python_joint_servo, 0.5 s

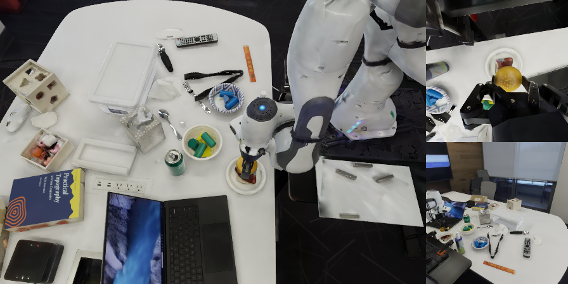R joints 31 30 3 -153 27 183 14, 330 174 105, -1 1 -100, 16 99 0, 73. Camera 416 544 994, 4 -45 -89, -100 -8 0
arm.servo_j([0.535, 0.517, 0.045, -2.671, 0.475, 3.190, 0.244])
arm.gripper.move(0.073)

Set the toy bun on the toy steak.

arm.servo_j([0.451, 0.733, 0.130, -2.593, 0.463, 3.342, 0.241])
arm.gripper.move(0.032)
